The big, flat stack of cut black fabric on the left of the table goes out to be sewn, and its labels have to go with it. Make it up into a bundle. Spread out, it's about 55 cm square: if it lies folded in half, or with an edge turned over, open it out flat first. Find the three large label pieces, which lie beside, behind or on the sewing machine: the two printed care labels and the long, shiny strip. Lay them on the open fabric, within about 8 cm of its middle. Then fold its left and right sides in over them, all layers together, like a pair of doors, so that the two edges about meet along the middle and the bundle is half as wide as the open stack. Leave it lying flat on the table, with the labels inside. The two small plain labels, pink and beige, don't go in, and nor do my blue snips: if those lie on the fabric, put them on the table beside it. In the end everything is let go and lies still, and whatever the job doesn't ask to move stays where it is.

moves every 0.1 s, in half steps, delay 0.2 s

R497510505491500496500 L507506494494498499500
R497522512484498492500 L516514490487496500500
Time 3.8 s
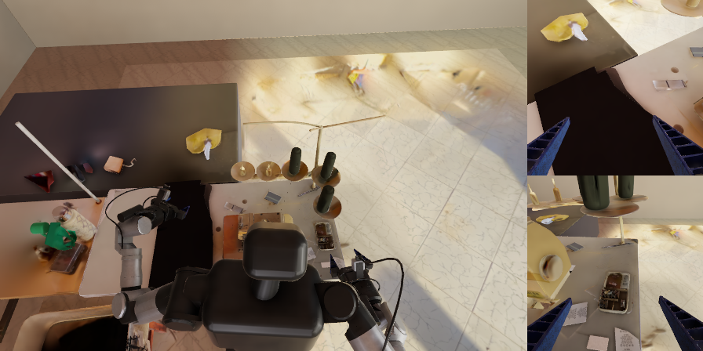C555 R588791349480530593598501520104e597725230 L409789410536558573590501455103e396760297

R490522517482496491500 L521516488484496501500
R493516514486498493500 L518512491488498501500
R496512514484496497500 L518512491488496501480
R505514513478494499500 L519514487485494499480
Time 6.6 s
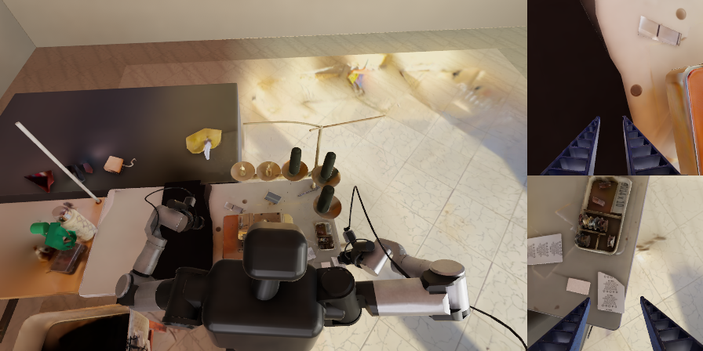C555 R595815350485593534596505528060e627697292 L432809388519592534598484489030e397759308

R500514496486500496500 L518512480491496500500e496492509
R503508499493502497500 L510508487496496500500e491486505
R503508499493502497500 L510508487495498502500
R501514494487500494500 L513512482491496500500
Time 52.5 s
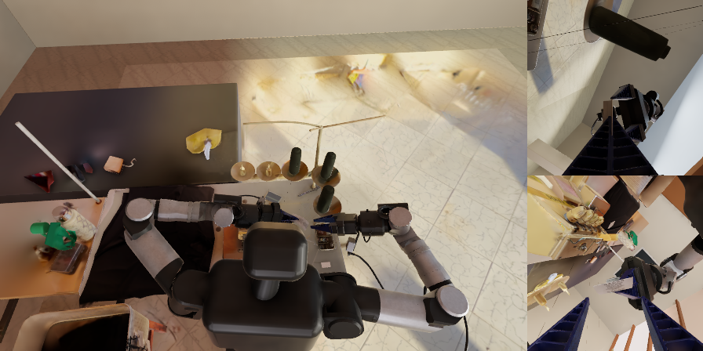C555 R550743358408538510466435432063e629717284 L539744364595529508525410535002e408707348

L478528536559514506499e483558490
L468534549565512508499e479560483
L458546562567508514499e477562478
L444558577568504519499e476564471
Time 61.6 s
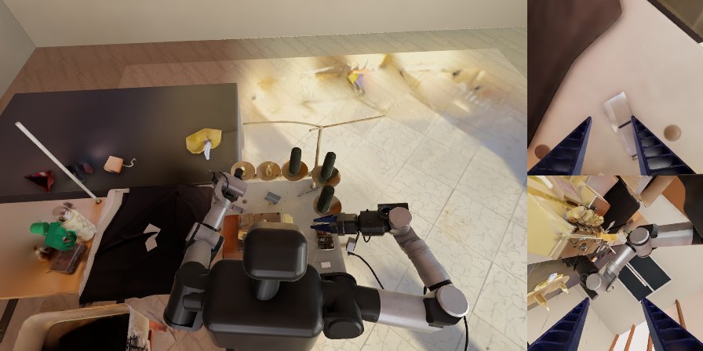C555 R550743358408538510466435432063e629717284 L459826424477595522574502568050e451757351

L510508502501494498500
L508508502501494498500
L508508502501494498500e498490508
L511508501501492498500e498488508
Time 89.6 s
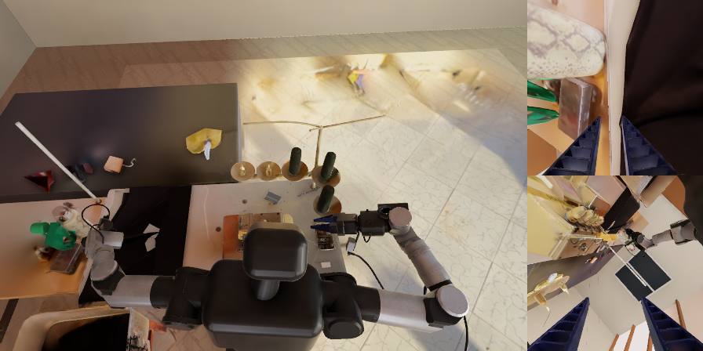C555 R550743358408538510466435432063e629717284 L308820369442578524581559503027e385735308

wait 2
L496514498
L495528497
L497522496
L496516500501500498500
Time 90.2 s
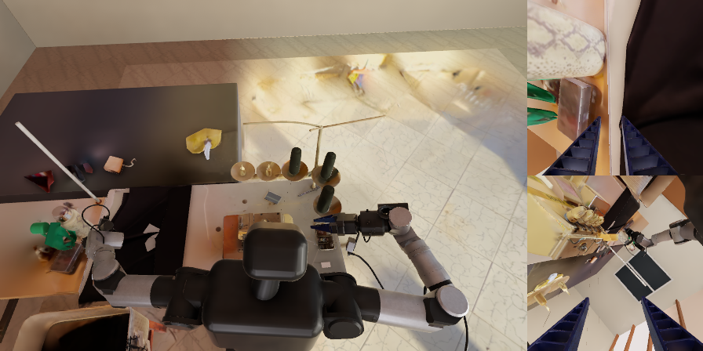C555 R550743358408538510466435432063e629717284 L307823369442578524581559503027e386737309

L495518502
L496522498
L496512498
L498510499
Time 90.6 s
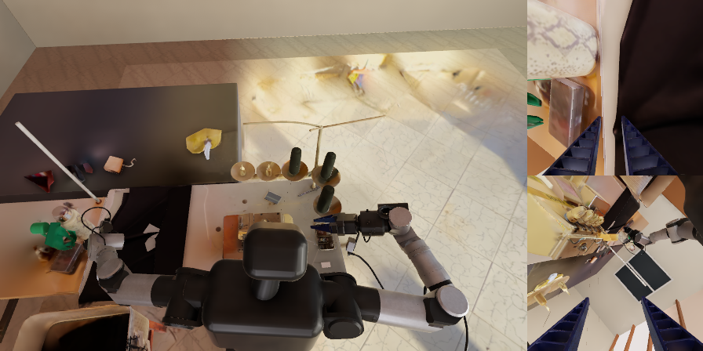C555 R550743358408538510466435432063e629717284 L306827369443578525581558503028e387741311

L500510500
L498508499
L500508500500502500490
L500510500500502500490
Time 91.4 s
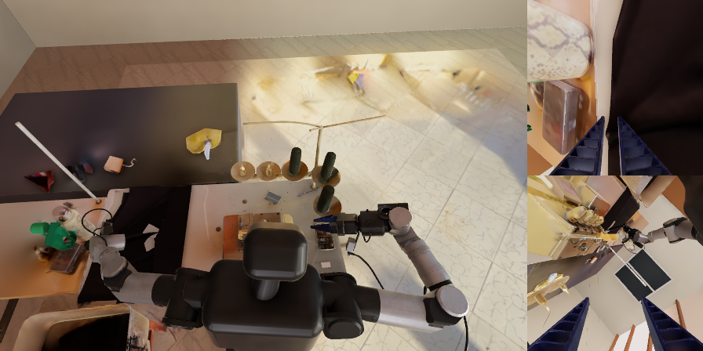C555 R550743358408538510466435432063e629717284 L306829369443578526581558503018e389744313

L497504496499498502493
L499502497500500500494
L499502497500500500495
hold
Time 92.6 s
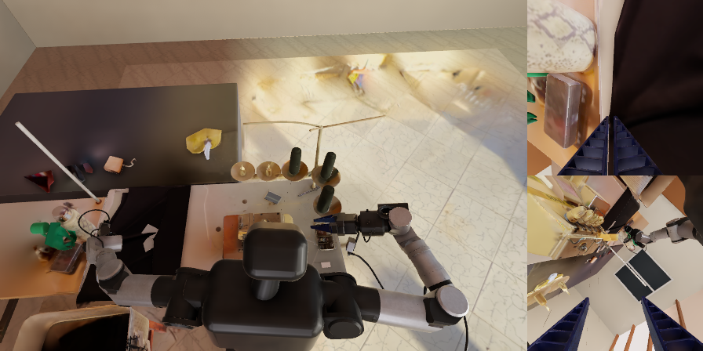C555 R550743358408538510466435432063e629717284 L306826365446580526583555503010e387740309

L496498480
L495496482502500496513
L499498484500502496513
L495496482500502496507
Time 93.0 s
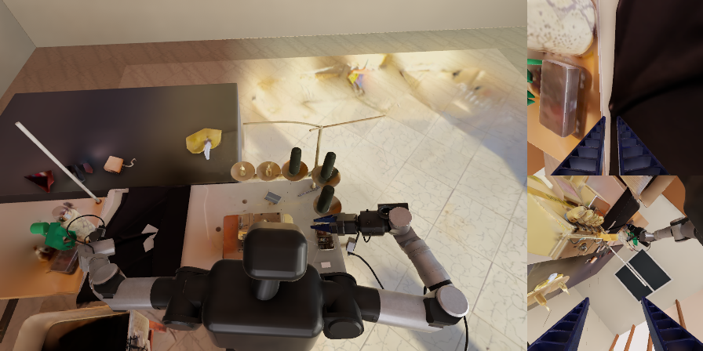C555 R550743358408538510466435432063e629717284 L306827360450583526586551503022e385738305

L496498485
L495498482499500497500
L498500486
L495498487502500496500
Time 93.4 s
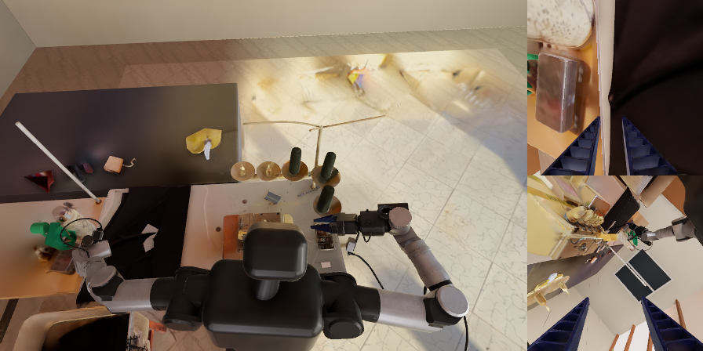C555 R550743358408538510466435432063e629717284 L305827356453584526588548502029e385737303

L497498488
L497498492
hold
L500498504
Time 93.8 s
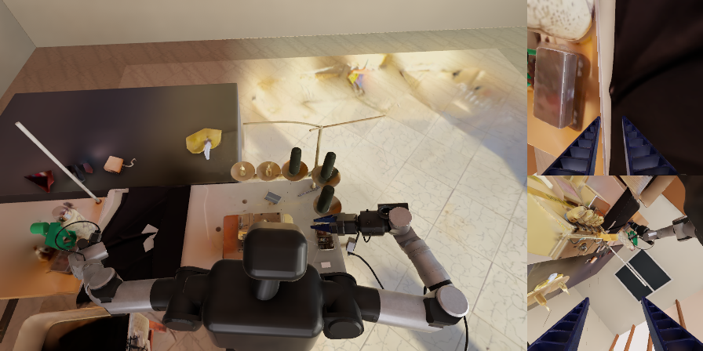C555 R550743358408538510466435432063e629717284 L305827354454585526588547502029e384737302

L498498504
L499498502
hold
hold
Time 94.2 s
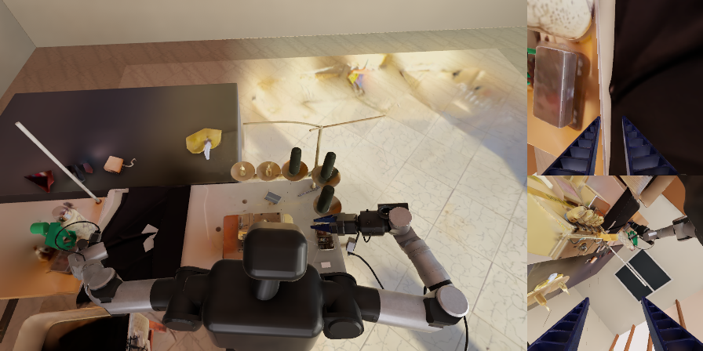C555 R550743358408538510466435432063e629717284 L305827354454585527588547502029e384737302

hold
hold
L495504502
L490510502498500499500
L491512500
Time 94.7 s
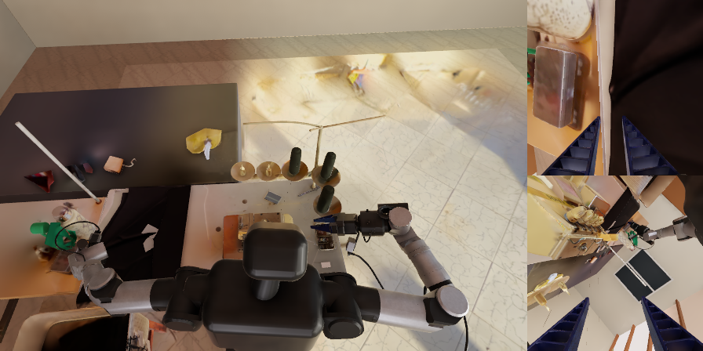C555 R550743358408538510466435432063e629717284 L304827354454585527588547502029e385738303

L496512498
L497512496
L499510497
L500510496500498500488
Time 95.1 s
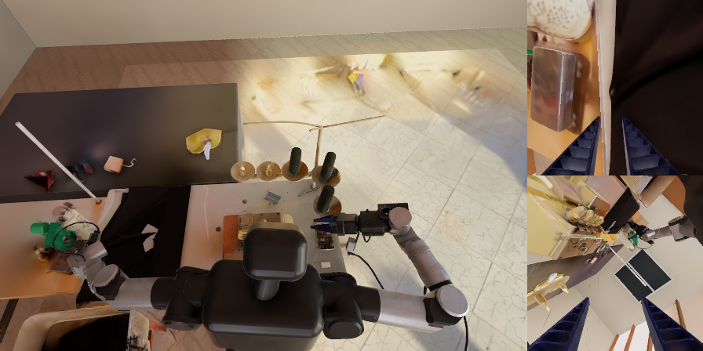C555 R550743358408538510466435432063e629717284 L303829355455585526588547502029e386740306

L502512496498500499488
L501510494497500501493
L501506494
L502508492498500499482
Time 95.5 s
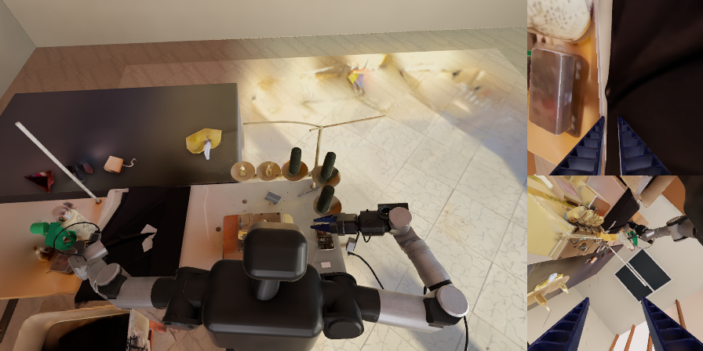C555 R550743358408538510466435432063e629717284 L303830355454585527588547503018e387742307

L502510492498500499482
L499506493498500499492
L501506494498500499492
L503506495498500499492
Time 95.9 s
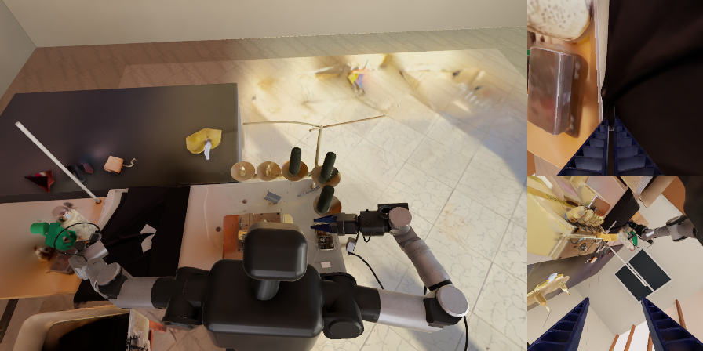C555 R550743358408538510466435432063e629717284 L303830355454585527588547502008e387742308

L503506495
L503506495
L503504495
L503504495
L502504496
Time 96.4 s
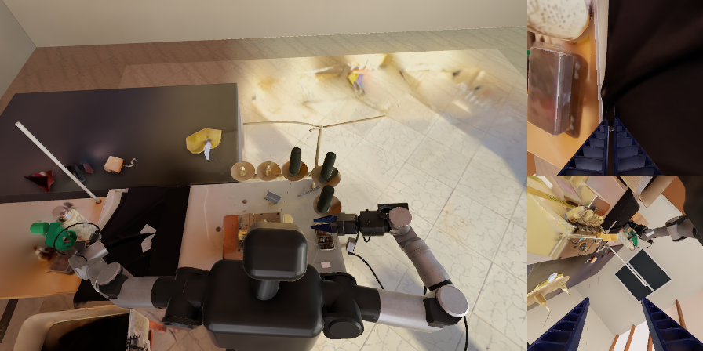C555 R550743358408538510466435432063e629717284 L303831355454585527588547502008e387742308

L502504496
L502504496
L502504496
L502504496
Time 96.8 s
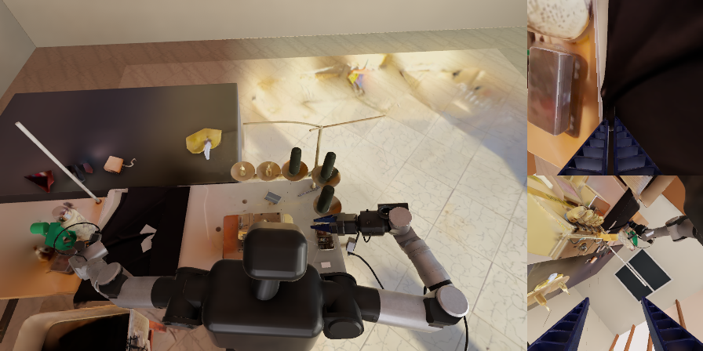C555 R550743358408538510466435432063e629717284 L303831355454585526588547502008e387742308

L502504496
L502504496
L502504496
L506462496
L509422495499500497492
L520398505499504497492
L532400511
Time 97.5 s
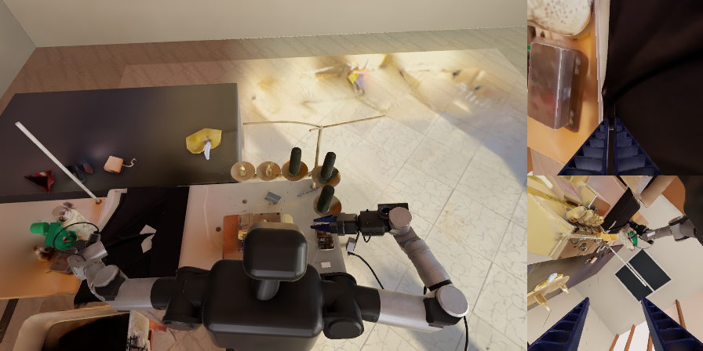C555 R550743358408538510466435432063e629717284 L304824353455586525589545503008e385734303

L550410510501504498492
L563416512500504496492
L573432510500504496492
L550462510
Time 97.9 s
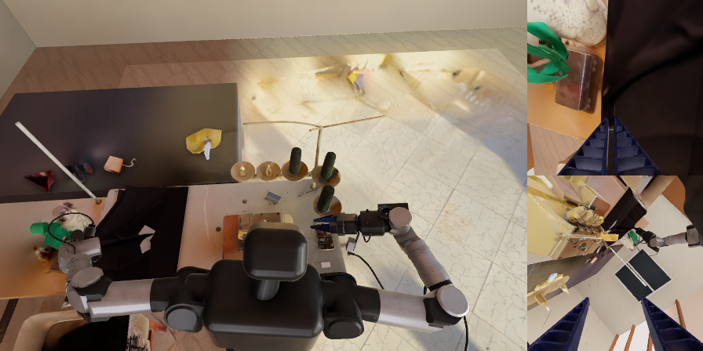C555 R550743358408538510466435432063e629717284 L313806353458587525590543504008e381714294

L559462510
L572462512502502496492
L579468515
L569476517
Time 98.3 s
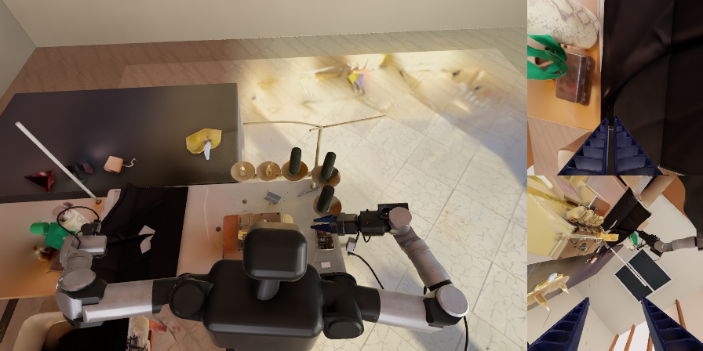C555 R550743358408538510466435432063e629717284 L324798353459588525591542503008e382704289

L572488516502504496492
L576496516
L572498516502502496493
L572508516
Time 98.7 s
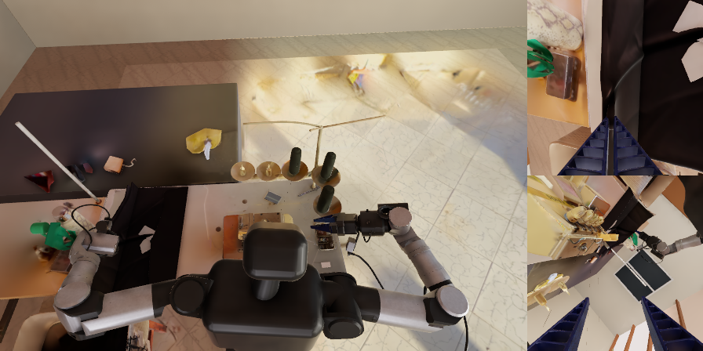C555 R550743358408538510466435432063e629717284 L338796354460588524591540504008e383704283

L572516516504500497493
L572522516
L566528515502502496493
L564536515502500496493
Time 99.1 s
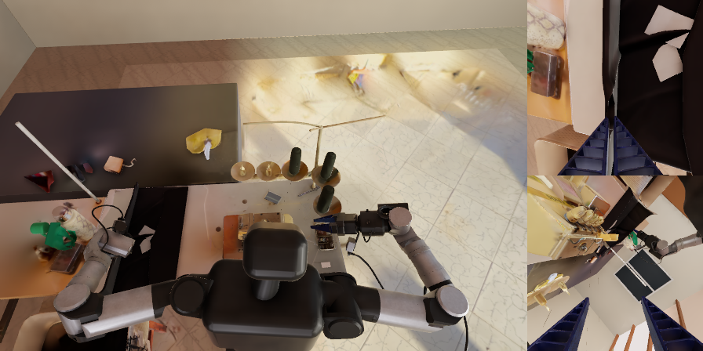C555 R550743358408538510466435432063e629717284 L351799354461589524592539506008e383705283

L559536515
L556544513502502496493
L551550513
L545548512502502496493
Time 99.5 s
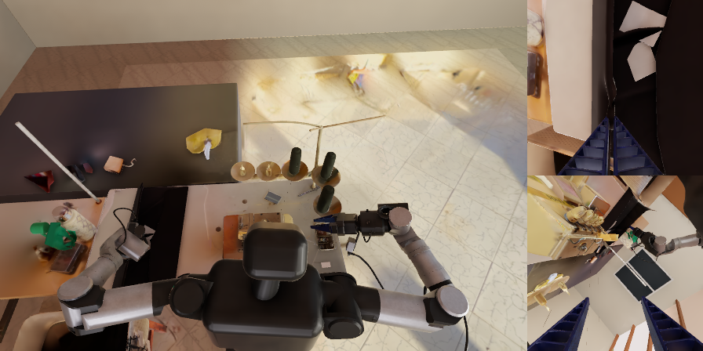C555 R550743358408538510466435432063e629717284 L361807355462590523593537508008e382705288

L526524510
L517520510
L519528511502504496493
L519528511
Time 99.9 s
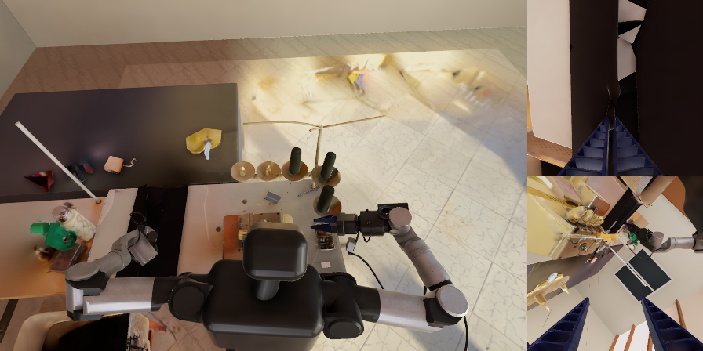C555 R550743358408538510466435432063e629717284 L367815355463590523593536508007e383703298

L514520509
L511514510
L511512510e526472572
L510512507e517488548
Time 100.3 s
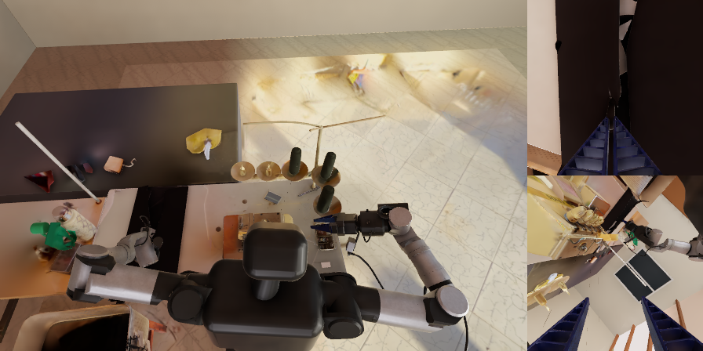C555 R550743358408538510466435432063e629717284 L369820355465590524594534508007e385699309

L508512506
L508512506
L510512507
L510510507
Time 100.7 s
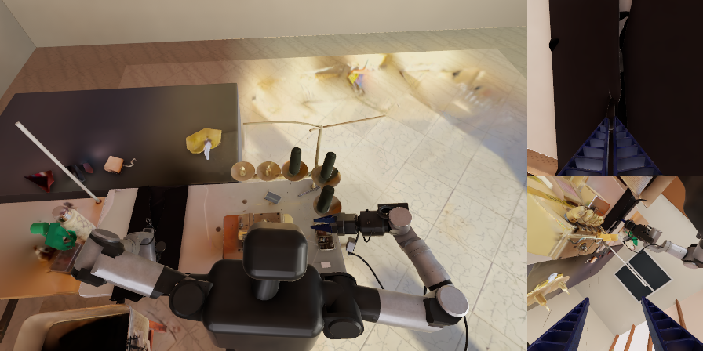C555 R550743358408538510466435432063e629717284 L370823355464590524593535507007e388697318

L508504506501500498521
L508500506501500498521
L508500506501502498516
L507500508
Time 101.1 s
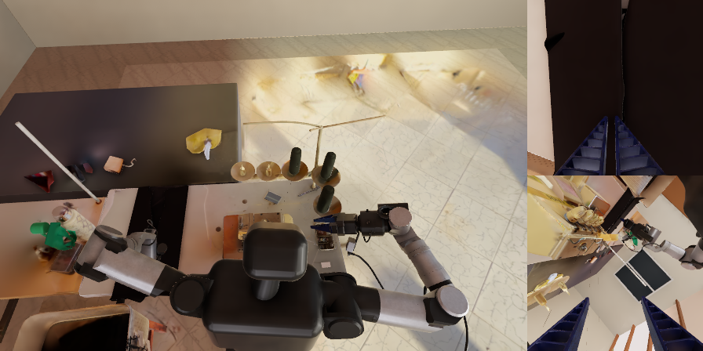C555 R550743358408538510466435432063e629717284 L370824355464590524593535508025e389697320

L507498508
L505498504
hold
hold
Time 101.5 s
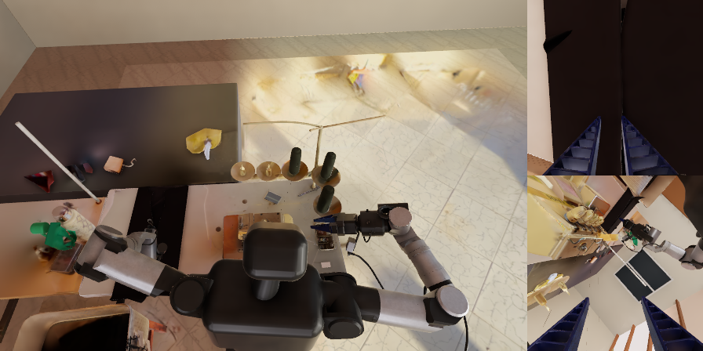C555 R550743358408538510466435432063e629717284 L371824356465590525594534507027e389697320

hold
hold
hold
hold
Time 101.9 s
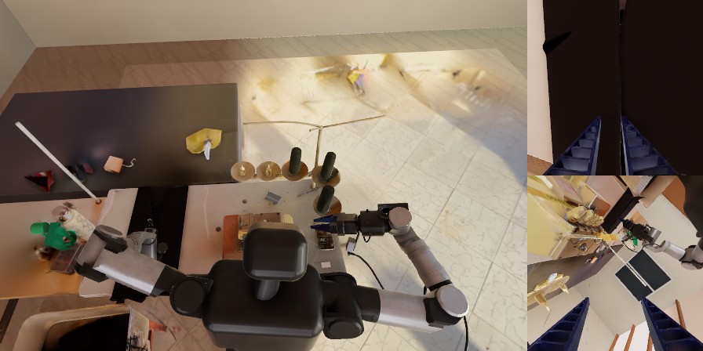C555 R550743358408538510466435432063e629717284 L371824356465590524594534507027e388698316

hold
L507470494
L512470493
L524470500
L518466495
L528442498504496497507e483544390
L530418501503500499507
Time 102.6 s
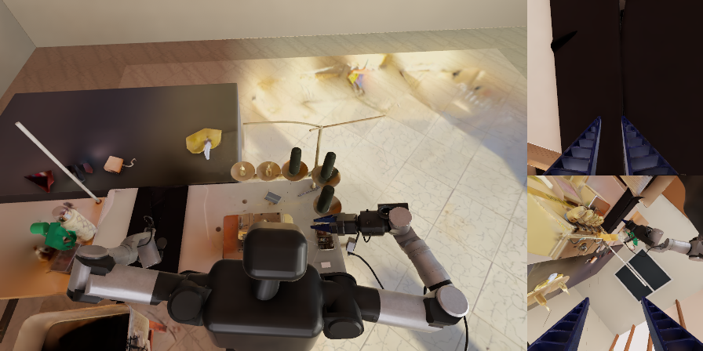C555 R550743358408538510466435432063e629717284 L373817354465591524594535506027e384702301

L533410505503500499513
L533410505503500499509
L532408506503500499513
L531410504502500501509
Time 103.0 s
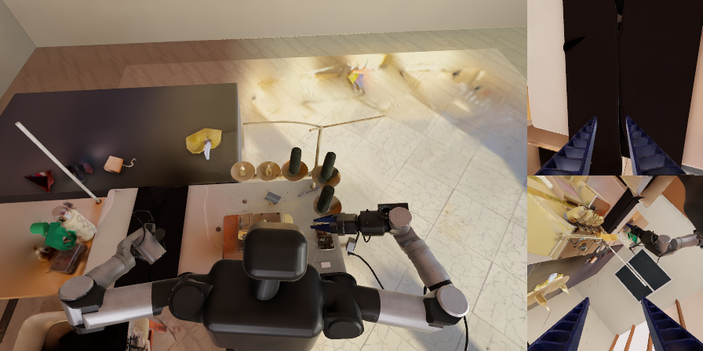C555 R550743358408538510466435432063e629717284 L380800354465591524594534507042e382707286

L529408509502500501514
L526406515502502501509
L513442515502502501505
L505480509
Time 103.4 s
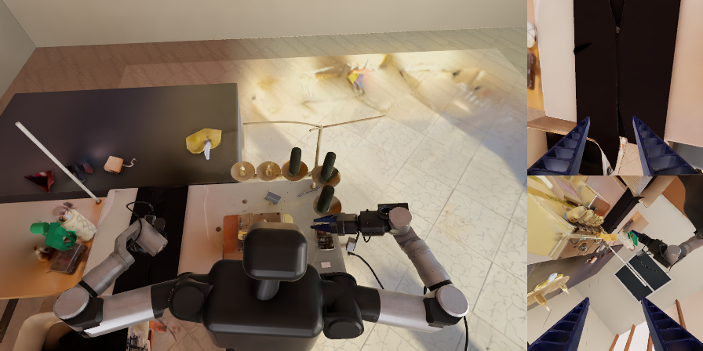C555 R550743358408538510466435432063e629717284 L386782354465591523594534507059e383707283

hold
hold
hold
hold
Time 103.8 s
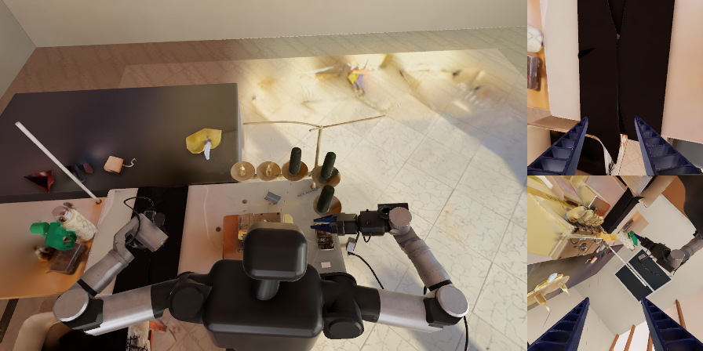C555 R550743358408538510466435432063e629717284 L386780355465591524594534506059e383707283

hold
hold
hold
hold
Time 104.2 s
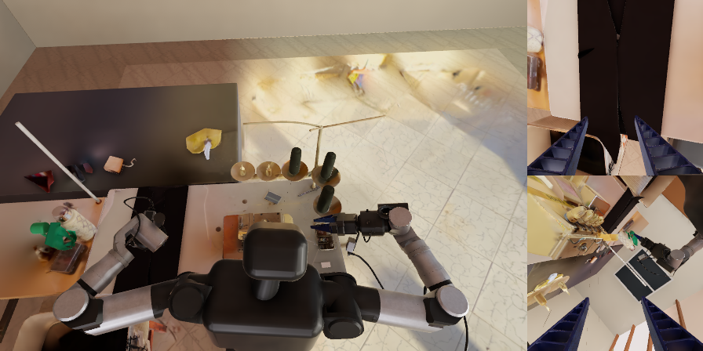C555 R550743358408538510466435432063e629717284 L386780355465591524594534506059e383707283

hold
hold
hold
hold
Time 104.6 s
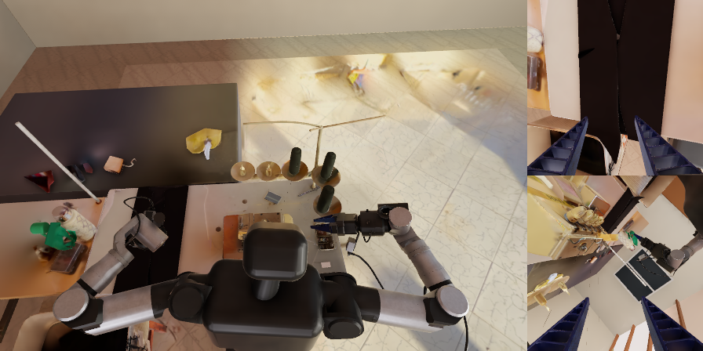C555 R550743358408538510466435432063e629717284 L386780355465591524594534506059e383707283

hold
hold
hold
hold
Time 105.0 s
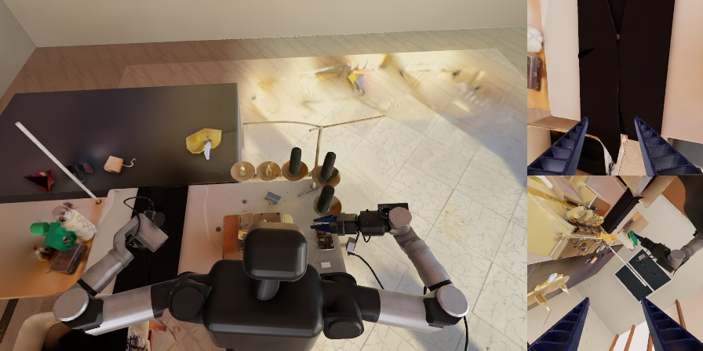C555 R550743358408538510466435432063e629717284 L386780355465591524594534506059e383707283

done
